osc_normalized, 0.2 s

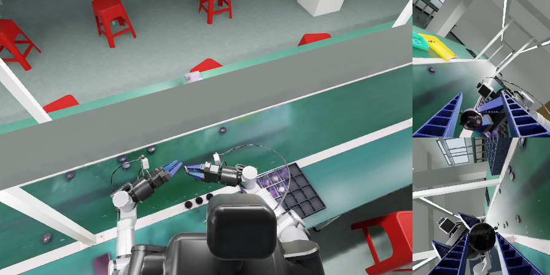R 452 131 220, 29 95 -8, -14 -4 -99, 41. L 462 175 279, 66 -74 10, -58 -41 70, 61. Camera -83 49 1292, 56 0 -83, -1 -100 0

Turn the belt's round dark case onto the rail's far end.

[-0.084, 0.041, -0.111, -0.113, -0.181, 0.099, 0.42, -0.014, 0.027, 0.021, 0.000, 0.000, 0.000, -0.20]
